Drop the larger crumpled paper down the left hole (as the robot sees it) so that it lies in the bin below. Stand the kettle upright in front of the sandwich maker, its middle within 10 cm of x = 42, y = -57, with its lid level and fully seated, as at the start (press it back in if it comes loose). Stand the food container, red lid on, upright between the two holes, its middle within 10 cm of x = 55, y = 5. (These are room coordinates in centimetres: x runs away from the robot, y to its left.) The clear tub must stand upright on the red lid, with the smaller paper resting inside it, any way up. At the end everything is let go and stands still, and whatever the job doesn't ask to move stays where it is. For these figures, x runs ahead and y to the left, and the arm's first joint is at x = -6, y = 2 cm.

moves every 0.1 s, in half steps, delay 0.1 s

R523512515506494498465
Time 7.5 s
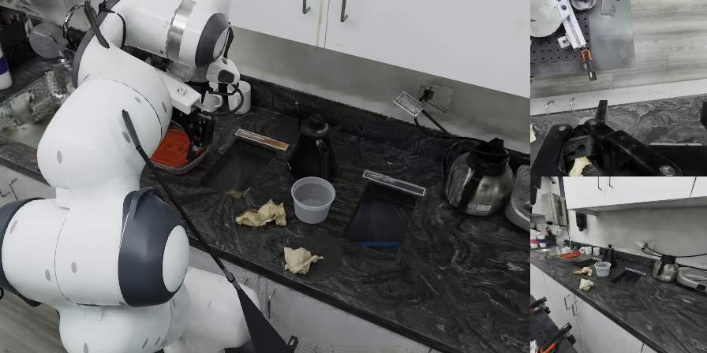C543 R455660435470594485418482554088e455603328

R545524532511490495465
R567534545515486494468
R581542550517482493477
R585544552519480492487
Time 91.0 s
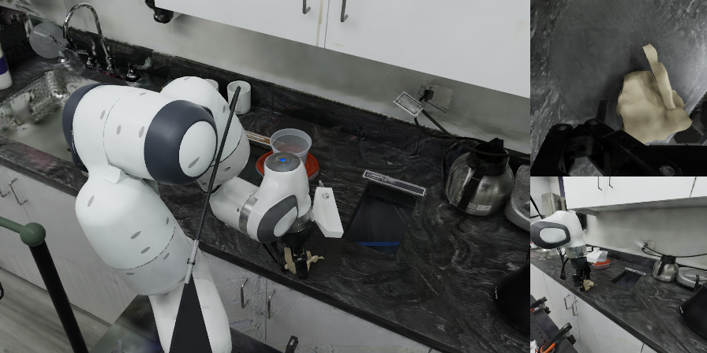C543 R525745429516599502509501400088e461597371

R508500504
R508500504
R508500504
R506500505499500498460
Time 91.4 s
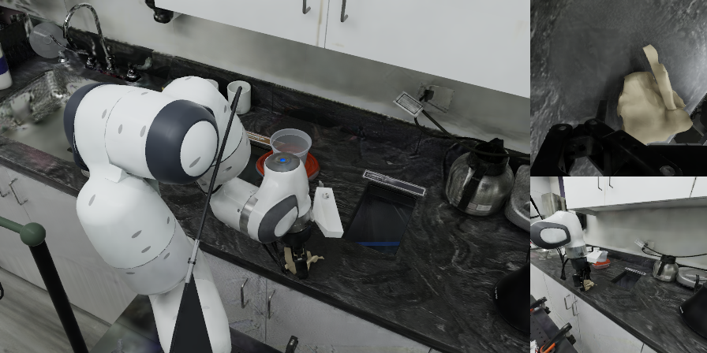C543 R526745429517598502508500400086e462597371

R504502502500500500460
R501502502500500500460
R500500500500500500460
R500500500500500500460
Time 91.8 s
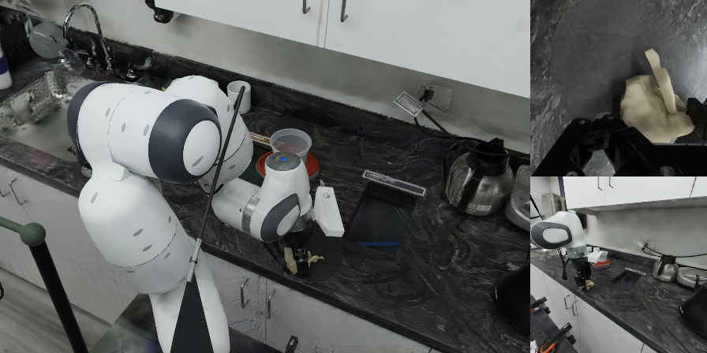C543 R526745429517598502508500400057e463597372

R499500498500500500460
R496502498498500501460
R496502498500500500460
hold
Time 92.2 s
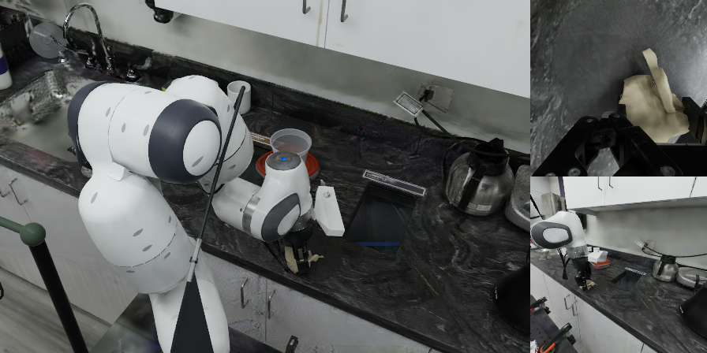C543 R526745429517598502508500400057e462597371

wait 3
R498474497
R498446497
R498420497
R500396497
R502410499
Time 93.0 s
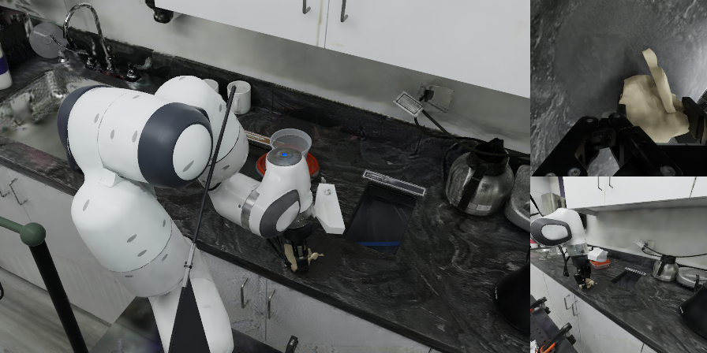C543 R526739429517599501507500400057e457597368

R499434498
R495460496
R492478496
R495488496
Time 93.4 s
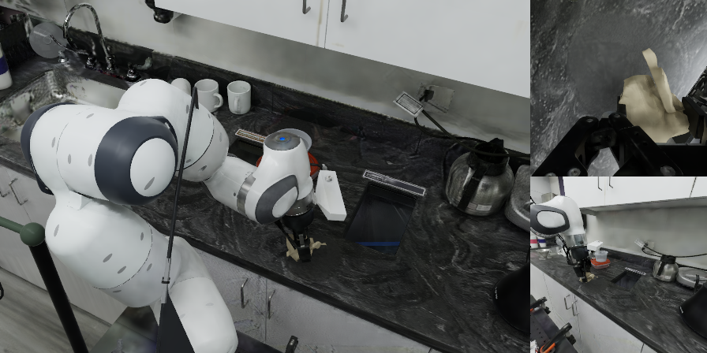C543 R526732429518598501507500400057e449598362

R496494498
hold
hold
hold
